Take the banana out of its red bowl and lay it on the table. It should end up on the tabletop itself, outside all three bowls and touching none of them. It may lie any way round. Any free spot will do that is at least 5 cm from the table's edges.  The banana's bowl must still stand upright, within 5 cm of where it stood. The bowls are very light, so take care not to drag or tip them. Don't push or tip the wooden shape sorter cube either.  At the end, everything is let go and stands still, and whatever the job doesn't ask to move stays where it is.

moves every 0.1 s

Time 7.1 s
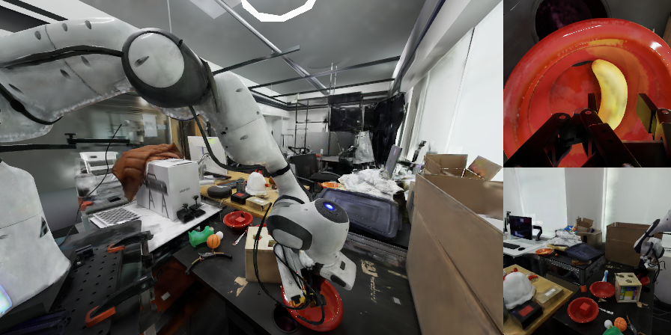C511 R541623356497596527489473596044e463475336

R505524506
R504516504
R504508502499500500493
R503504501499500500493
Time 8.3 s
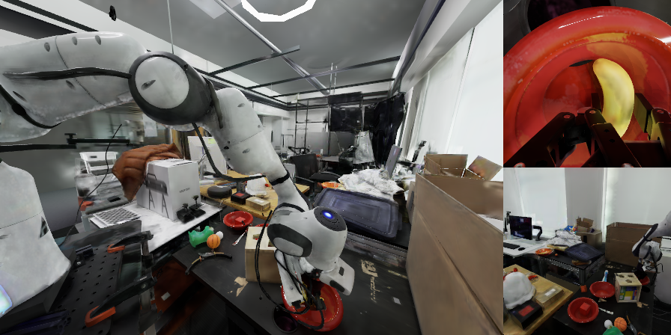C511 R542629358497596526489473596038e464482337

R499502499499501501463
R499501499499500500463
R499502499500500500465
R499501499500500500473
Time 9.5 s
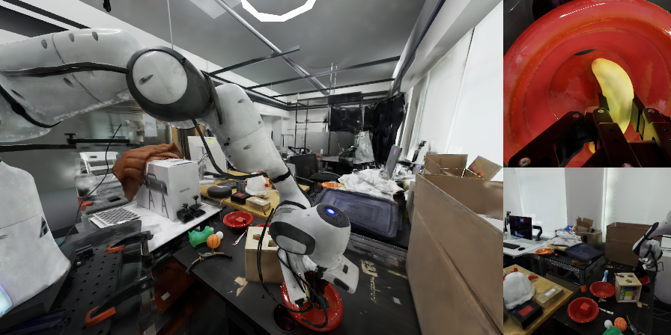C511 R546625356499597526489475596025e463480336

R512445486492500493490
R514445486489501490490
R515454486487501488490
R514463487487502489490
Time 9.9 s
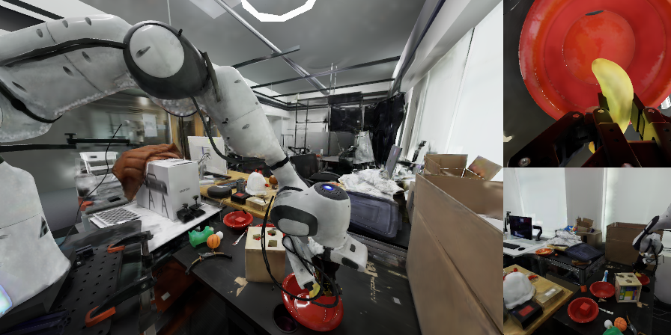C511 R554614352511598517488484598025e462472339

R512471486488502490490
R505478488491501494490
R505482488493501496490
R505484488495501497490
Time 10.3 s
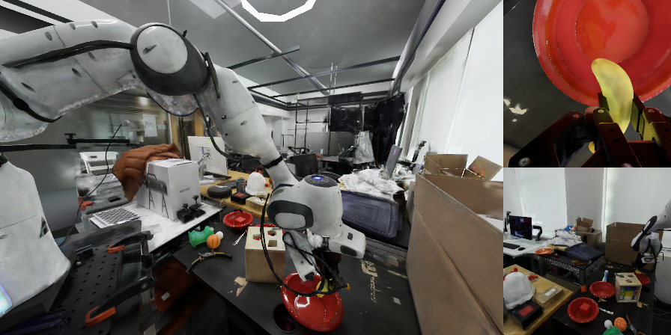C511 R557610350519598509488493599025e460471343

R507485488495501497490
R506486489496501497490
R506488491496501497490
R507489492496500497490
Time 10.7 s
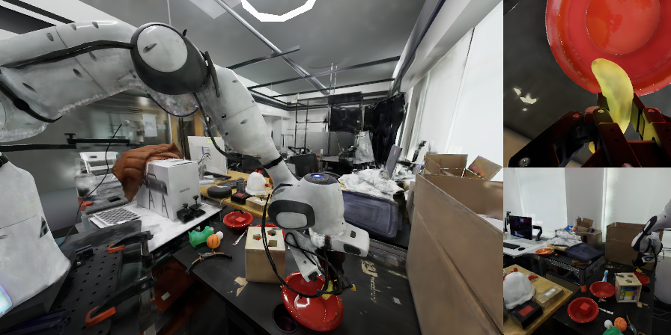C511 R560609348522597506489496599025e460471343

R507490493496500498490
R507491493496500498490
R506492495497501498490
R505492497497501499490
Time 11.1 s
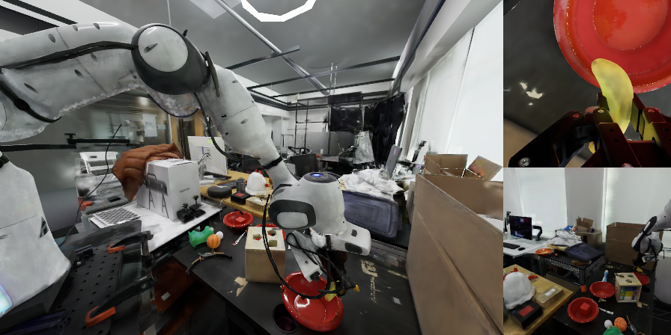C511 R561608346523597504489498599025e460471344

R504493498
R503493498
R503493499
R503493498
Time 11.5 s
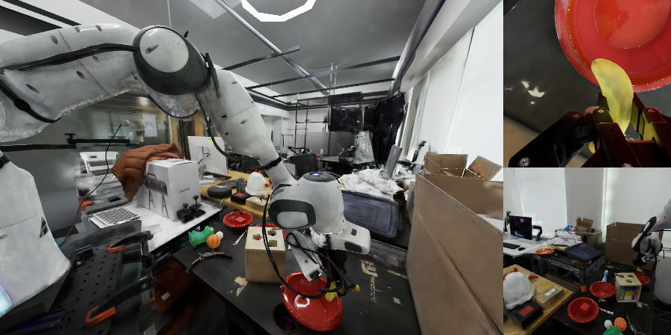C511 R562608346524597503489500599025e459471345

R502493499
R501495500
R499497501
R498498501
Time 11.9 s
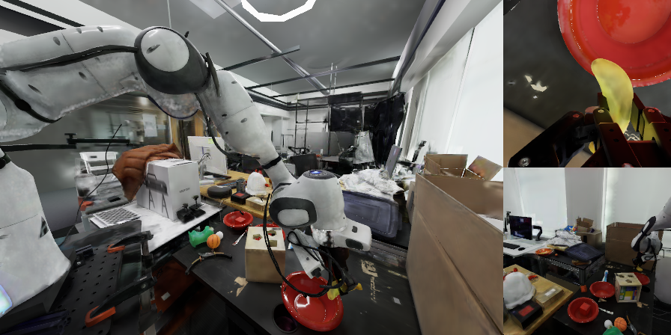C511 R563607346525597502489501599025e459471346

R497499500
R498499500
R498499500
R499498500
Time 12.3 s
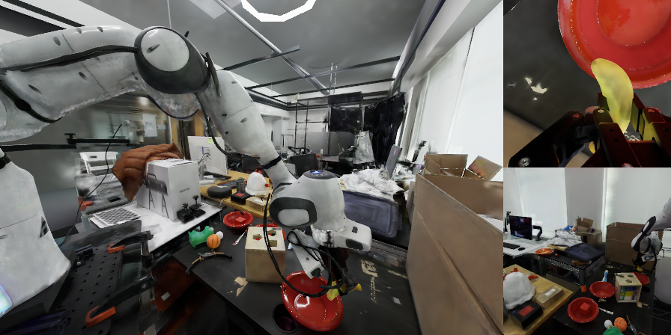C511 R562607346524597502489501599025e459471346

R499498501
hold
hold
hold
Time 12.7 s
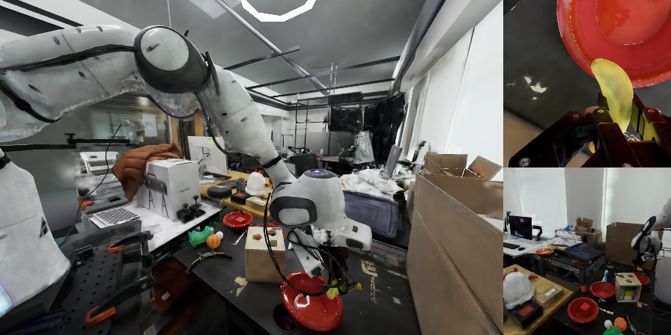C511 R562606346524597502489501599026e459471346

hold
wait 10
R509500495
R518501490
R530506483
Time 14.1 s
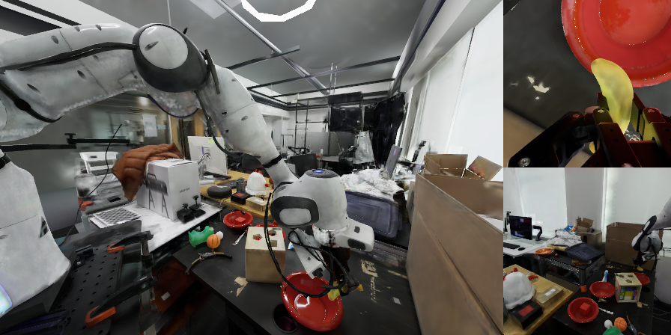C511 R563606344523597502489500599026e460471345

R541511479
R541515481
R539530484
R536542488
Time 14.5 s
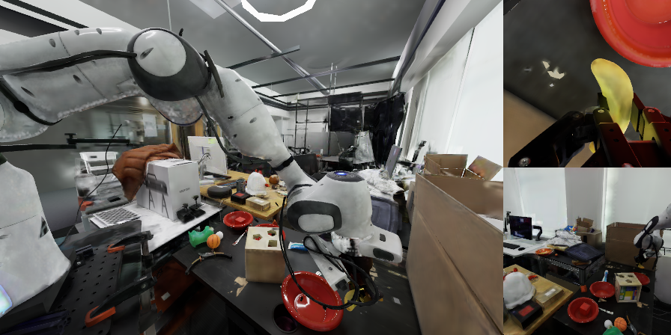C511 R571607338522598503490499599025e462477339

R531542493
R526548496
R523551499499499497490
R519549501499499497490
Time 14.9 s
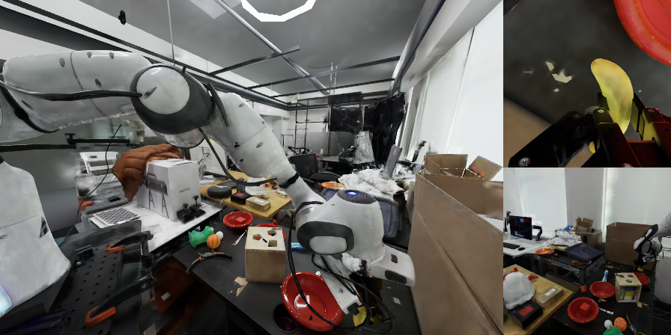C511 R576618335522598503490499599025e464491335

R515545503499499497490
R512536505
R511528506
R509519506
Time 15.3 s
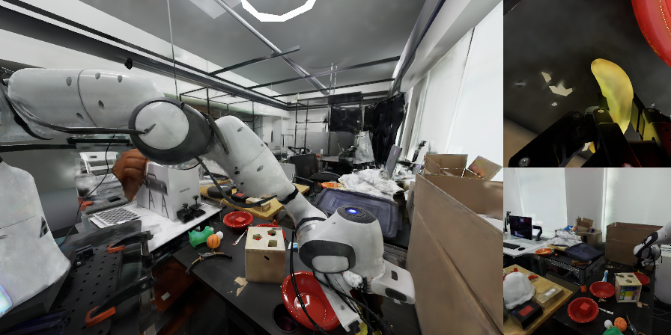C511 R577626335523597503490499600025e463502333

R508513505
R506509505
R505508504
R504508504
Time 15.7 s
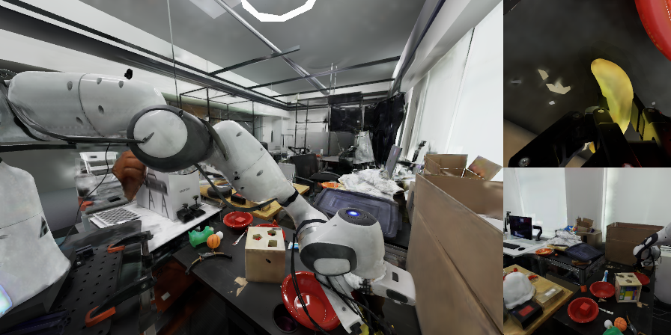C511 R579627335524597504490499599025e463504332

R503508503
R503508503499499499521
R504504504499499499521
R503503504499499499521
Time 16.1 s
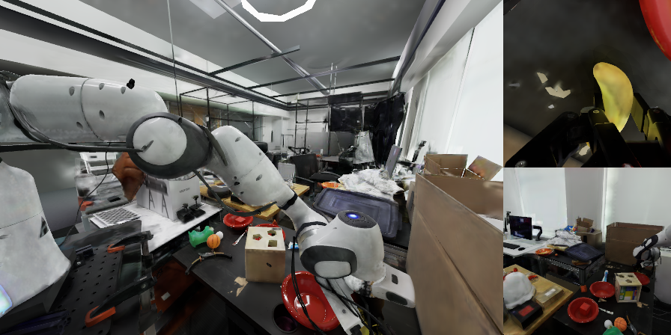C511 R579629335523597503489499599037e462507332

R502501504499499499514
R503498503500499499505
R503496502
R502490500
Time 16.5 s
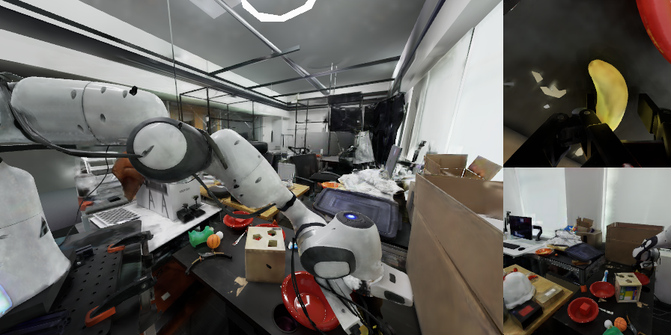C511 R579630336524597503489500599046e462509332

R501485499
R498473499
R496461499
R490449499e509426509
